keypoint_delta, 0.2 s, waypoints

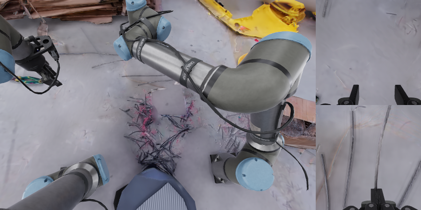R -53 652 513, 0 100 -1, -21 1 98, 3. L -405 537 292, 0 100 0, 54 0 -84, 53. Camera 758, 6 94 32, 100 -6 0

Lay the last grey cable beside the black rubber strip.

R522542500498500506500500498 L500500500
